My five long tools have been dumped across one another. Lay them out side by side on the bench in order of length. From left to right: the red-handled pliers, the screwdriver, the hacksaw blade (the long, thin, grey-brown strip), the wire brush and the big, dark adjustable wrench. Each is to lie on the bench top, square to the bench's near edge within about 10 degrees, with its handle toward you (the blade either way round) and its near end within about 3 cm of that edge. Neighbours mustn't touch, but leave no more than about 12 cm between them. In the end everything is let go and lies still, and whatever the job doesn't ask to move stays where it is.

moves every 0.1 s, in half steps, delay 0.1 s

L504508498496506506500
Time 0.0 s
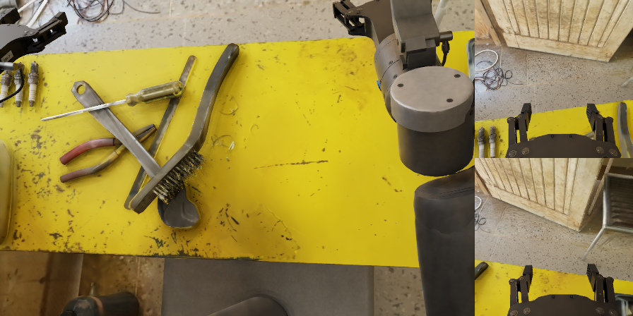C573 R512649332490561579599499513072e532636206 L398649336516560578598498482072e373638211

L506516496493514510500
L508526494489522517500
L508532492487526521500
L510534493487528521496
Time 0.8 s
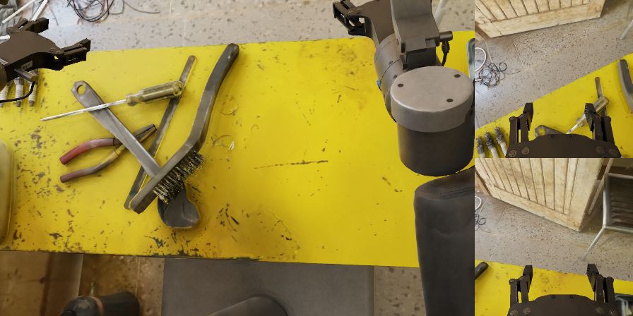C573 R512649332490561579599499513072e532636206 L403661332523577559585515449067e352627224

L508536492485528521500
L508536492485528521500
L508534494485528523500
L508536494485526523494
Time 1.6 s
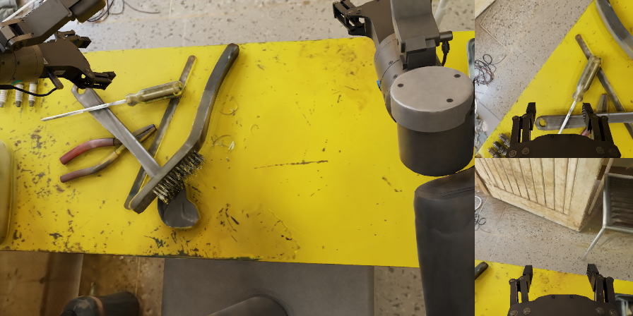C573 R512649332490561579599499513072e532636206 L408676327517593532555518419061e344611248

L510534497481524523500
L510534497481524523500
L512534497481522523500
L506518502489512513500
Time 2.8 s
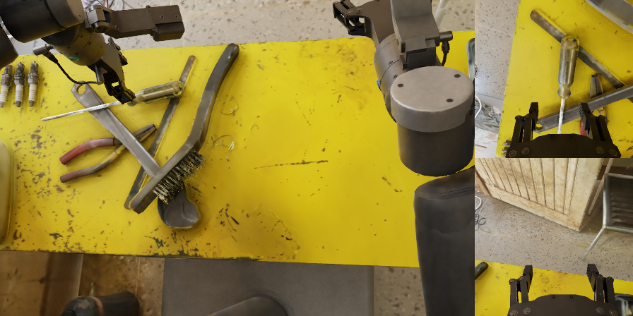C573 R512649332490561579599499513072e532636206 L413690324491600501525503403055e361598275

L504512500491508510500
L500508502496506508500
L500504504
Le504490506
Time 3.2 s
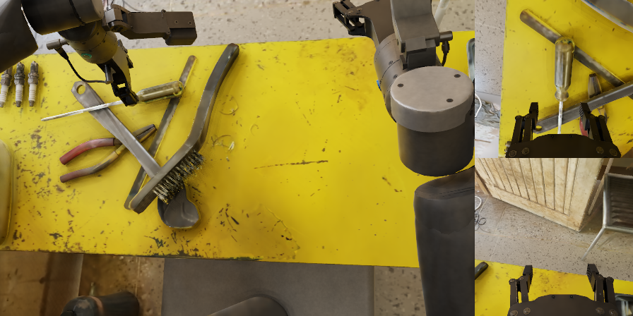C573 R512649332490561579599499513072e532636206 L414693323486599497521500402055e366597278

Le502490506
L498498504
hold
hold
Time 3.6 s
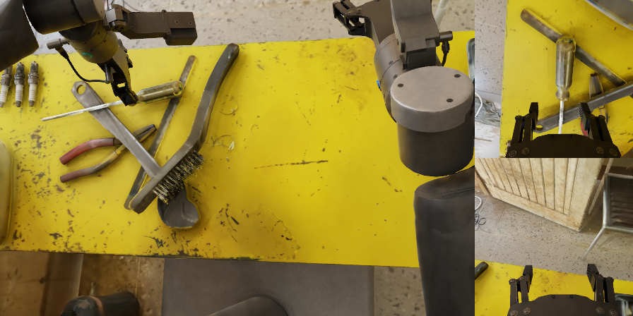C573 R512649332490561579599499513072e532636206 L413693323486599497521500402055e367596279

hold
hold
hold
hold
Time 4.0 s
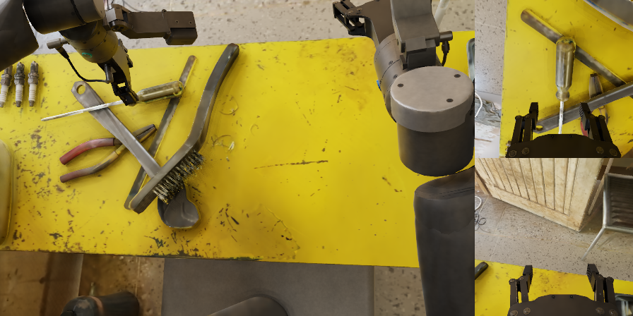C573 R512649332490561579599499513072e532636206 L414693323486599497521500402055e367596279

L510510495
L519522489500502496500
L517540485
L505550488
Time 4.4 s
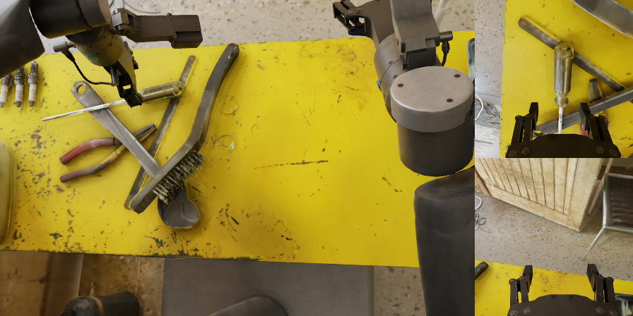C573 R512649332490561579599499513072e532636206 L416696323487599498520501402055e368598278

L498552492
L496550494
L496538496
L496528496
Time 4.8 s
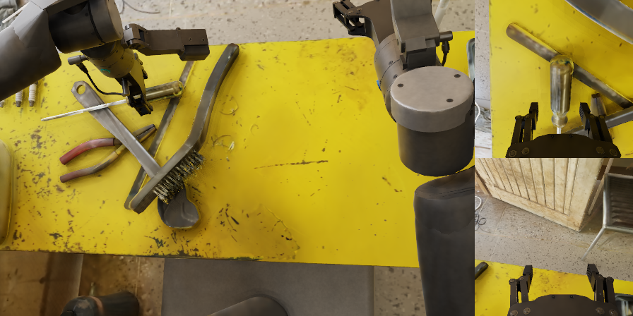C573 R512649332490561579599499513072e532636206 L415705322487599497520500402055e370603277

L498514500500498500460
L500506498500500500460
L502502498500500500460
L500502498500500500474
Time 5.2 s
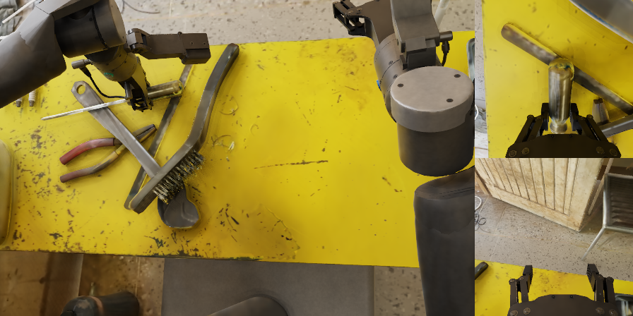C573 R512649332490561579599499513072e532636206 L415707322487599497521500402027e371604276

L500502498500500500474
L500502498500500500474
L500484498
L500468498
L500440504
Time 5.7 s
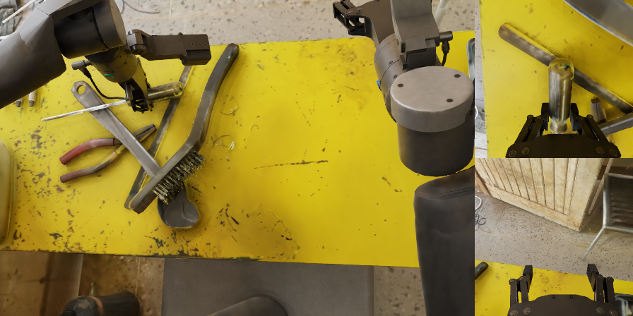C573 R512649332490561579599499513072e532636206 L415706321488599497521500402027e370603277

L498422506
L500414506
L498414504
L500448504
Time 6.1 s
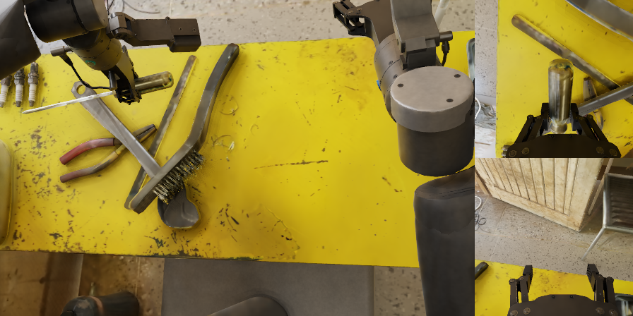C573 R512649332490561579599499513072e532636206 L415689321487599497521499402027e365596278

L498480506
hold
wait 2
L507498490498510498490
L513498481498518498490
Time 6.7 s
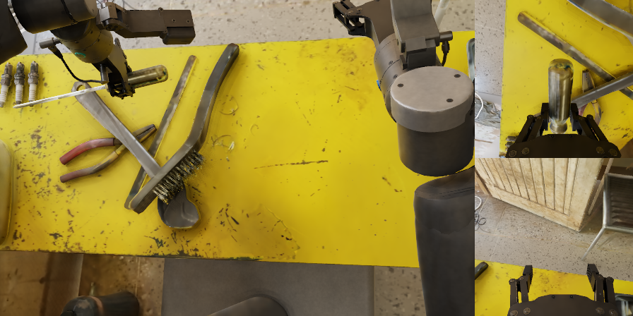C573 R512649332490561579599499513072e532636206 L415687321488599497519500402027e364593279

L522498471498530498490
L526498465496538498490
L526498461496540496490
L526498461498538496490
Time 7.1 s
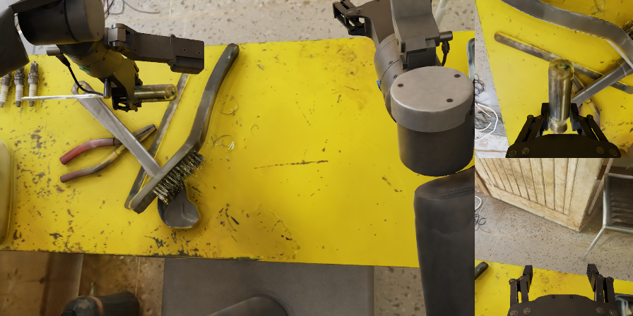C573 R512649332490561579599499513072e532636206 L421687314490599498494497400027e364590280

L528498459498538498490e505476510
L528498459498540498490e509474512
L528498463498542498490
L528498463498540498490
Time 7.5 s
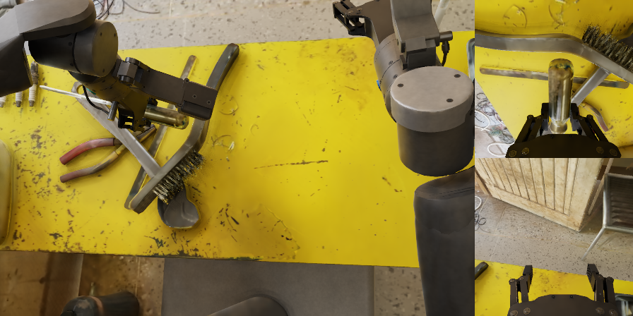C573 R512649332490561579599499513072e532636206 L425687307491600498470496405027e364587281

L530498461498540498490
L530498459498540496490
L530500459498540496490
L528500459498540498490
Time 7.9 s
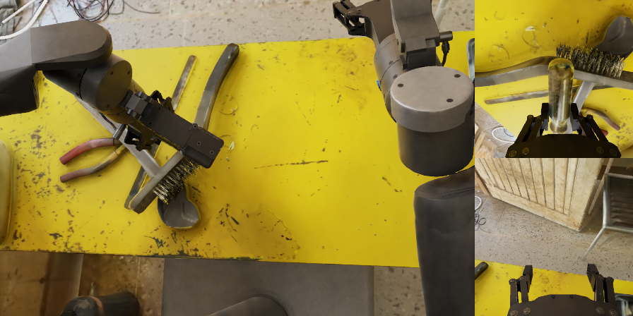C573 R512649332490561579599499513072e532636206 L431687299493600499445496417027e367585283

L530498459498540498490e525478515
L530498459498540498490e527476515
L528498461500540498490
L528498461500540498490
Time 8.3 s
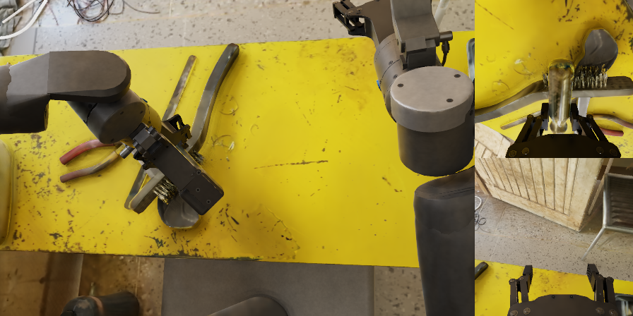C573 R512649332490561579599499513072e532636206 L437687291495600499424496435027e371582285

L530498459500540496490
L530498459500540496490
L528500459498540498490
L530500461500540498490
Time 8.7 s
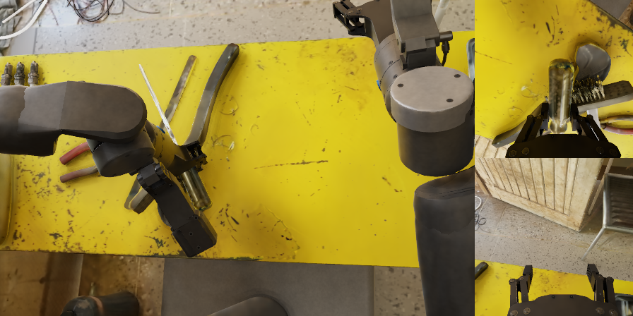C573 R512649332490561579599499513072e532636206 L443687282497600500409497459027e376580287

L530500461500540498490
L530498459500542498490e542484510
L530508459500540498490e546488508
L528518461502540498490
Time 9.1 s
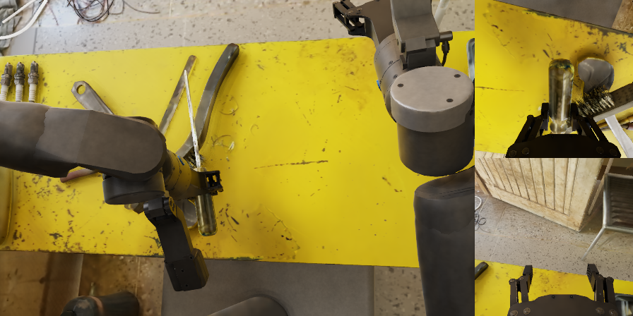C573 R512649332490561579599499513072e532636206 L449687274499600500401499486027e383579288

L517544473502528498490
L509560484500514500490
L500550492
L502542496e499544490
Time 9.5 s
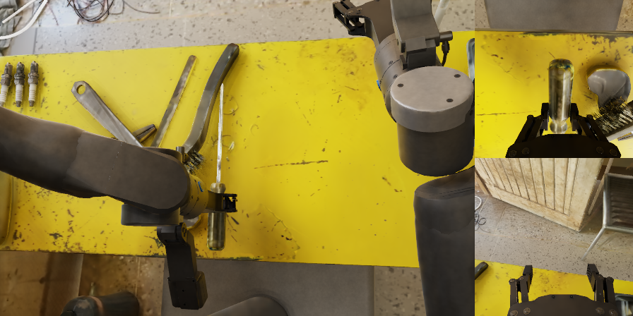C573 R512649332490561579599499513072e532636206 L452696270499600501400499503027e389583289

L502540498e493546488
L500540494
L502532498
L502522498
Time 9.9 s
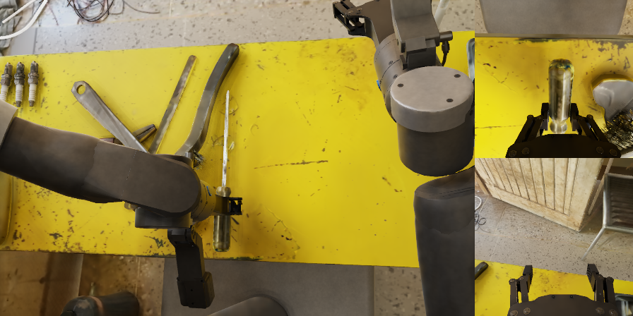C573 R512649332490561579599499513072e532636206 L452702270499600501400499503027e389589287

L500518498e492524492
L502516500e488526491
L500516498
L502516500
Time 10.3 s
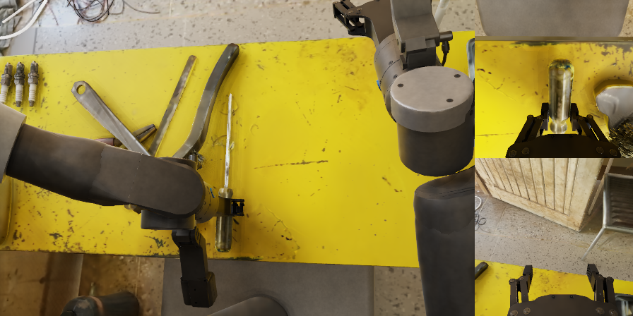C573 R512649332490561579599499513072e532636206 L452706270499600501400499503027e389593286

L502516500
L500514500
L502508498e494514494
L502504498e492512496
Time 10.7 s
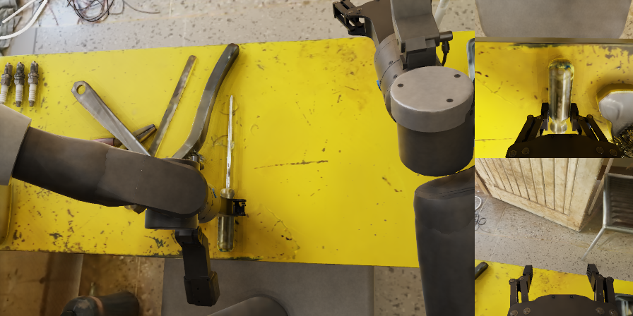C573 R512649332490561579599499513072e532636206 L452709270499600502400499503027e389595285

hold
hold
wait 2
R494504498498494492500 L500500502500500500517
R488506495497488484500 L500500502500500500517
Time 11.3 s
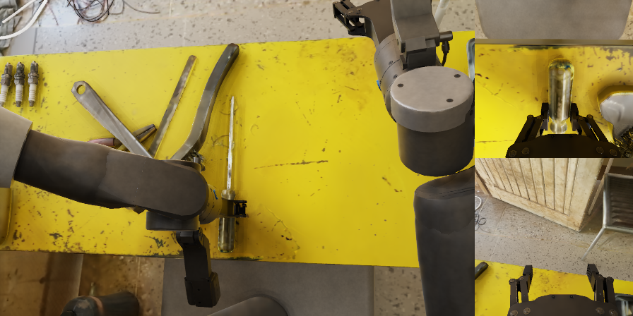C573 R512650331491562578599498514072e535635207 L452709270499600501400499503027e389596285

R480510493495480476500 L500500502500500500514
R474512491495474472500
R473514489494472470500e573462530 L500474500
R473514489494472470500e568460538 L500448500
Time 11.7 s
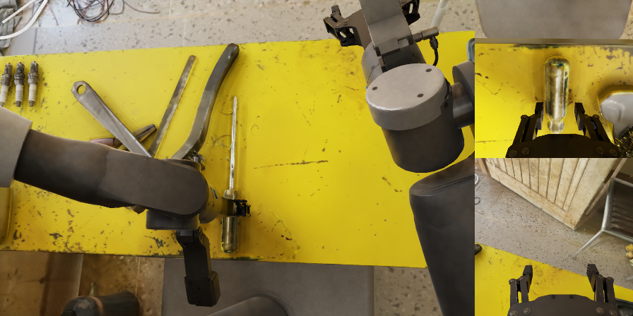C573 R508652330490566575595483527072e542632210 L452708270499600501400499503041e388596285

R476510491495474474500 L502430500
R478510493495478478500 L500424502
R482510493495482480500 L498426502
R482510493495480480500 L474442503
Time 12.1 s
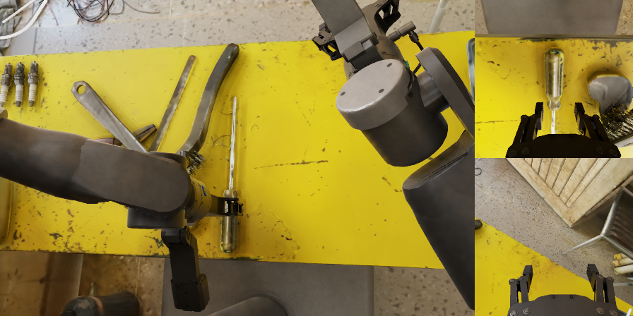C573 R504654328490570571584468543072e553625217 L451695269499600501400499503041e384589286

R480512491495478480500e540460540 L448458503
R484510493495480482500e536460538 L440470503
R484510493495482482495 L436482503e448454493
R484510493497480482495 L430492502e444456489
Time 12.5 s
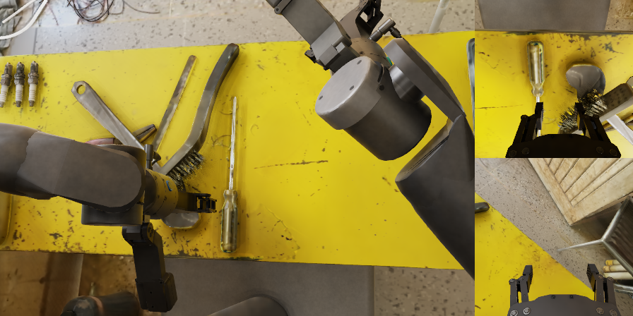C573 R500656326490574566571459557071e559618225 L441687270500600501400500503041e373581286

R482510493497480482500 L422496502
R484510493495480482500 L424496500
R480512493495478482500e518460547 L424496500
R484512493495480482500 L426498502
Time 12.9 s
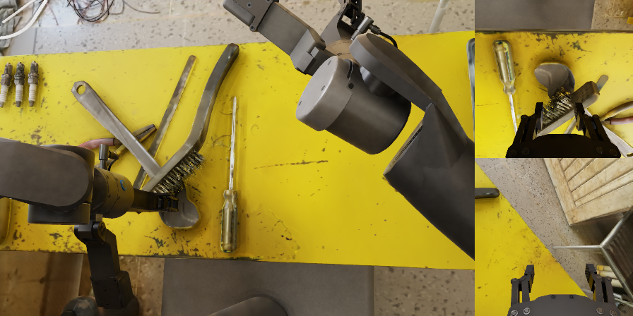C573 R496658325490577563556453568068e563611232 L426687271500600501400500503041e361575281

R482512493495478484500 L426498502e418496450
R482510493495478484500 L426496500e413502439
R482510493495480484500 L428498494496498498500
R480512493495478484500 L430496496
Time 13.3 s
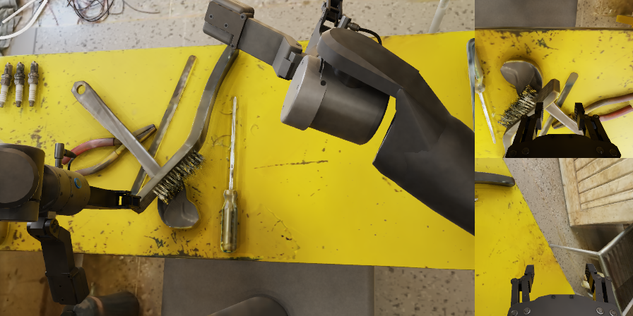C573 R492660323489581558542450576068e564605240 L413686271500600501400500504041e348574273

R478512493495476484500 L426496502
R480510493495478484500 L428496502e432506418
R478510493495478486500 L428496500e433516408
R478512493495478486500 L428498496
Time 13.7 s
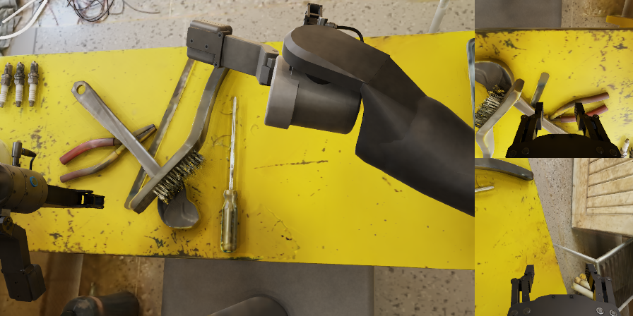C573 R488663321490584553524450583068e564599248 L398685272500600501400500505041e336572259

R478512493495478486500 L432498498
R476510493495476488494 L430496500
R476512493495476488494 L426496504e468502416
R480512495495476486500 L428498504e474506419
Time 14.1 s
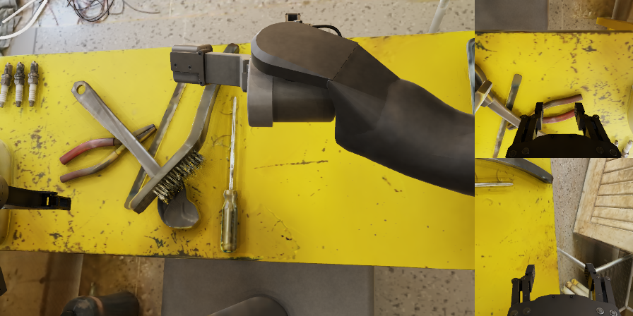C573 R483665319489588547503453588064e561593256 L382685272500600501400500505041e327571243

R472514491493472486500 L458500502
R469516488491468484500 L488500499
R465520486491464484500
R465520488491464484500
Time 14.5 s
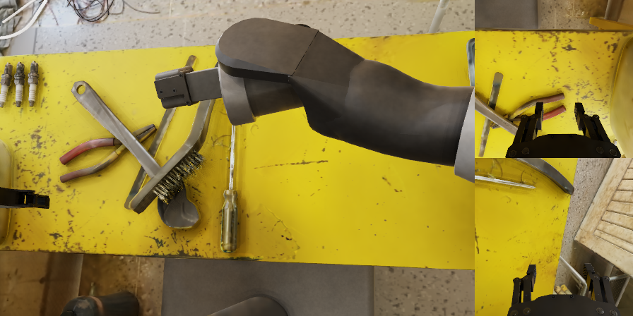C573 R476669316489591539478460589063e555588265 L377685272500600501400500503041e324572235

R465522488489464485500
R461522488489464485500
R461522488489464487495
R459522486489464489495
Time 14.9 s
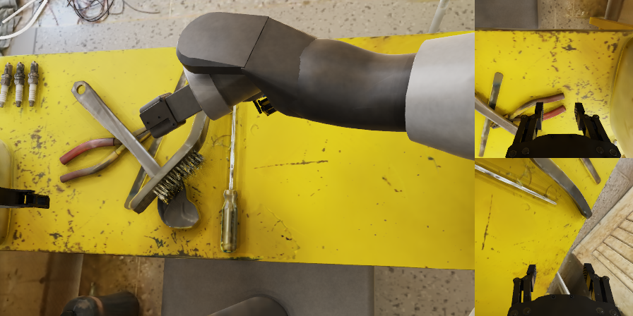C573 R469673313489595529455469584062e548584272 L377685272500600501400500503041e324572235

R459524486487464489494
R455526484486464491500
R453526484486464493500
R451528481484464493500
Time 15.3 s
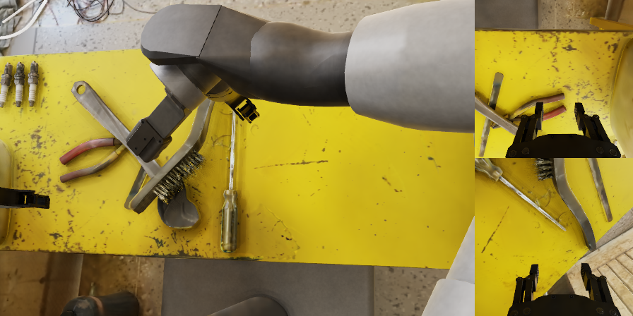C573 R458679308488598514431482570056e536583279 L377685272500600501400500503041e324572235

R449528483484466495500
R455528484484472497500
R467524486486480497500
R473518489490486499494
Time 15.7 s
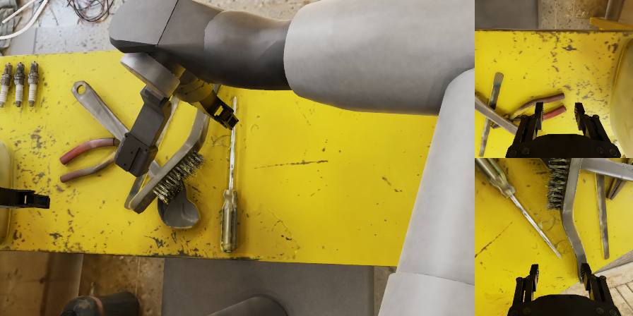C573 R449683305489599501417490555056e526585282 L377685272500600501400500503041e324572235

R475516489492490500494
R479514489492492500500
R482510491492492500500
R486508493494494500500
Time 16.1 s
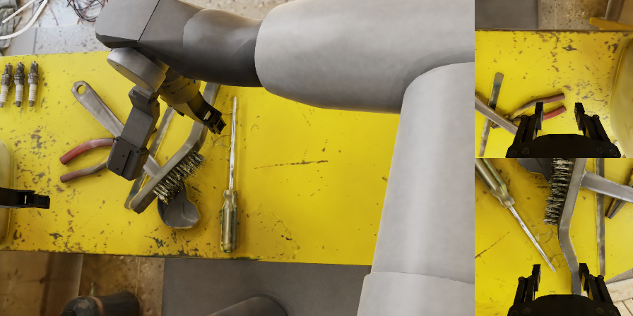C573 R445686303489599495413493549051e520587283 L377685272500600501400500503041e324572235

R486508495496494500500
R486508493496494500500
R488508493496494500500
R490508493496496500500
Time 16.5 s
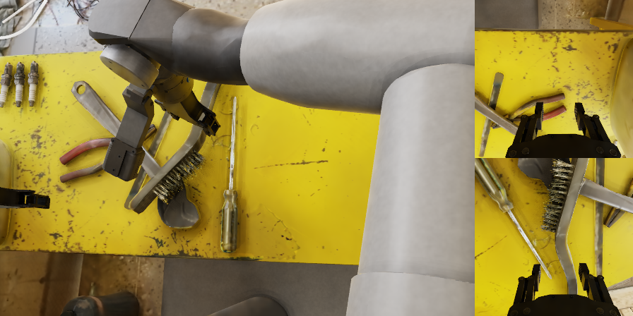C573 R442687302489599492411494546051e517587283 L377685272500600501400500503041e324572235

R494504496
Re494492504
hold
hold
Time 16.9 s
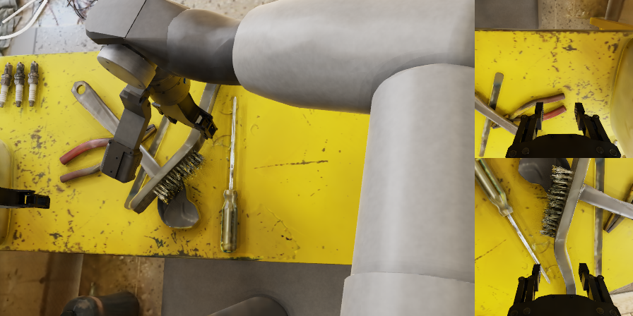C573 R442688302490599491411495546051e516588283 L377685272500600501400500503041e324572235

hold
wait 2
R498514500
R496526498498500502500
R496544494
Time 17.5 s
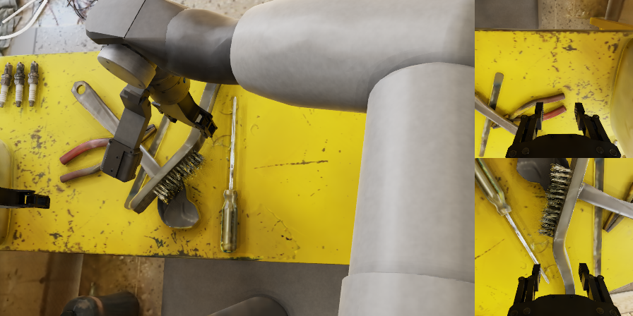C573 R441690302489599491411494545051e514589283 L377685272500600501400500503041e324572235

R496552496
R496556494
R496556494498500500500
R498544494
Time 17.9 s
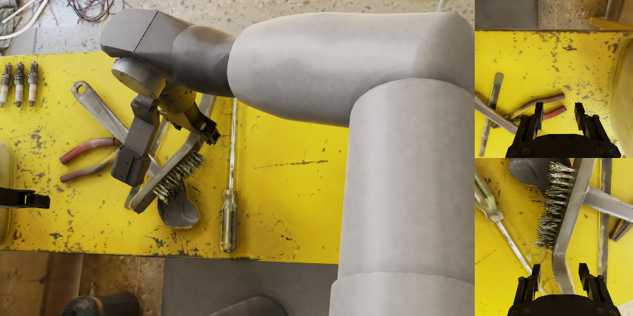C573 R440700301488599490411494545051e511594282 L377685272500600501400500503041e324572235

R498530496e493532488
R500514498500500498460e499522490
R498506496498502500460
R500500500500500500461
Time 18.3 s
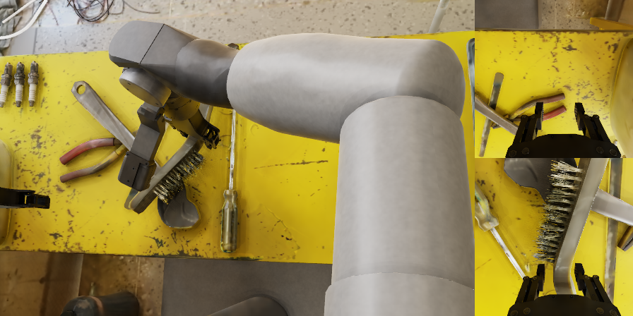C573 R440704300489599489411495546024e510598280 L377685272500600501400500503041e324572235

R500500500500500500477
R500500500500500500477
R500500498500500500477
R500484498
R500468500
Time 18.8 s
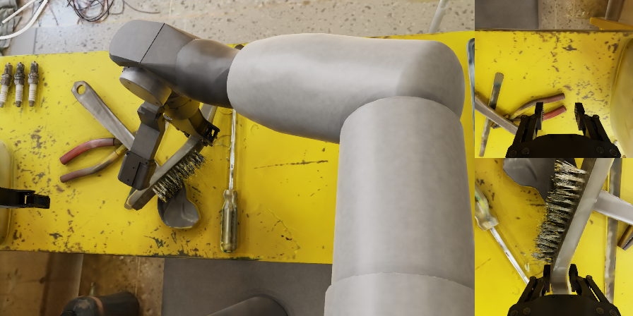C573 R440703300489599489411495545024e510597280 L377685272500600501400500503041e324572235

R500440504
R500422504
R498446504
R498480504
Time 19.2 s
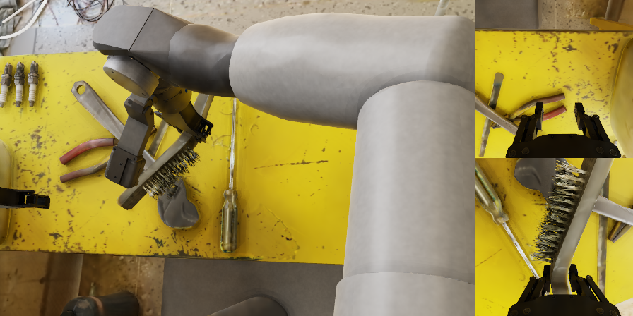C573 R439692300489599490411495545024e513593282 L377685272500600501400500503041e324572235

hold
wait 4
R506500500500510500490
R512500499498520498490
R518500497498530500490
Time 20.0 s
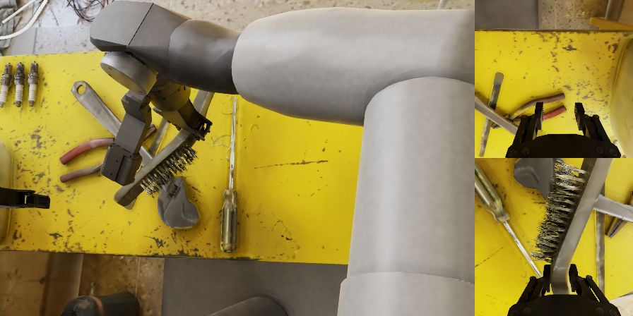C573 R441692300489599490415496552024e516592282 L377685272500600501400500503041e324572235

R520500495498536500490
R522500495498540500490
R520500495498540500490
R520500495498538500490
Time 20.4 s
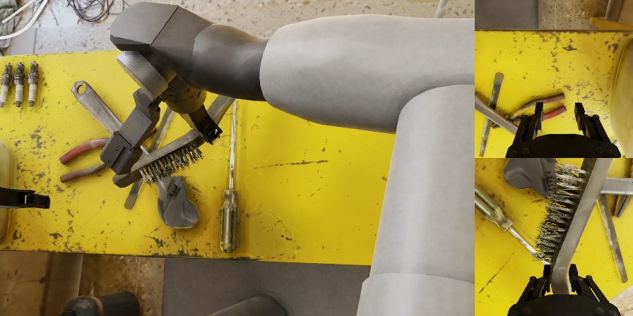C573 R446692300488599492430497571024e521594280 L377685272500600501400500503041e324572235

R520500495498538500490
R520500497498540500490
R522500497496540500490
R522500495496538502490
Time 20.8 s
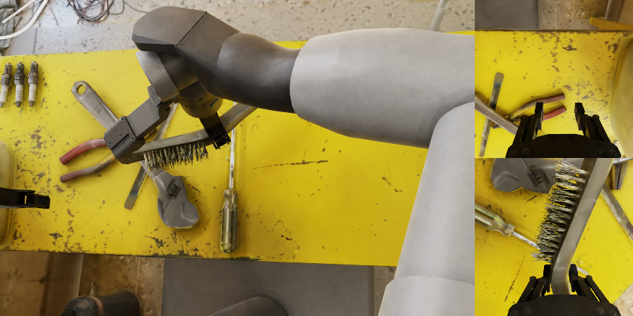C573 R451692299487599494453499588024e528596278 L377685272500600501400500503041e324572235

R520500497498540502490
R520500495498540502490
R520500495498538502490
R522500497496540502490
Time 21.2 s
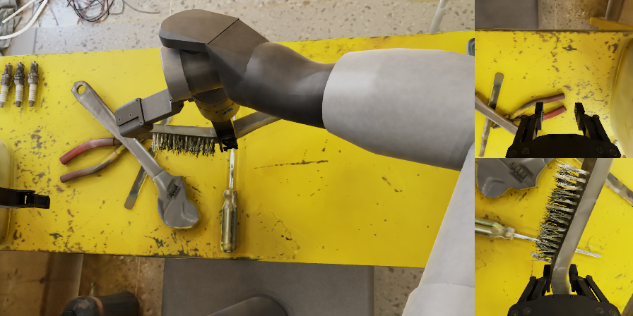C573 R457692299486599497483501599024e535601272 L377685272500600501400500503041e324572235

R522500497496540502490
R520500497496540502490
R520500495496540502490
R520500497498540502490
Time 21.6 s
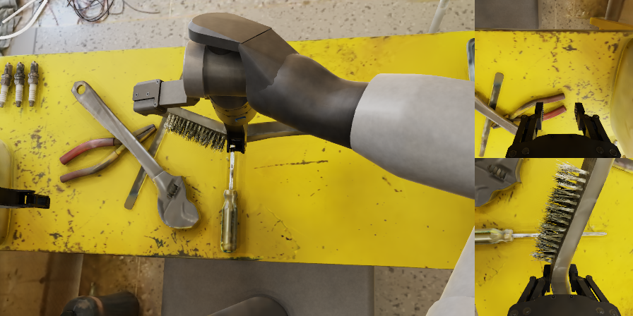C573 R462692298485599498513504599024e540606267 L377685272500600501400500503041e324572235

R520500497498540502490
R520500495496540504490
R532498502498542500490e532462506
R540500502496546500490e533480490
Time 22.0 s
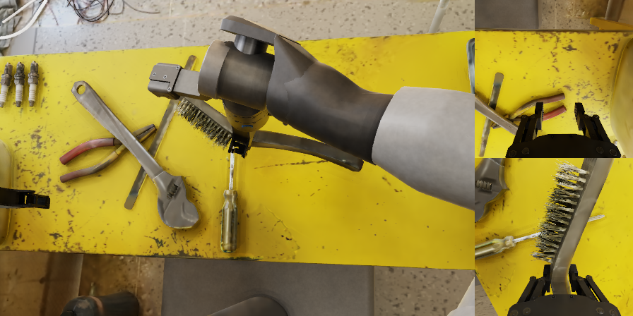C573 R465692297482598500538507592024e545607263 L377685272500600501400500503041e324572235

R534500500496544500490
R530500502498540502490
R522500497496540504490
R524502497496542504490e522512469
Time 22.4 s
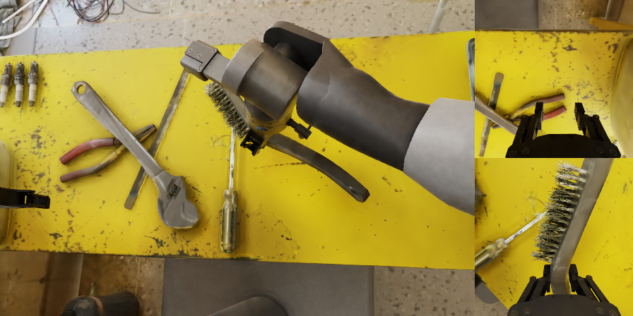C573 R471692297482598502562509578024e549607258 L377685272500600501400500503041e324572235

R522500499496540504490e523498479
R528500499496538502490
R526502499496540502490
R524502499496540504490
